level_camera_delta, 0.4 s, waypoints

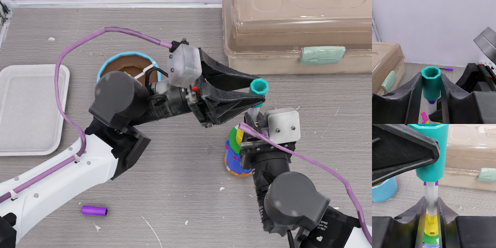R 93 610 296, -13 1 99, 99 -1 13, 16. L 84 522 302, 96 -26 10, 11 1 -99, 26. Camera 856, -3 90 42, 100 4 0

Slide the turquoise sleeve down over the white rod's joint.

R500500500500500500485 L500508500499500500488
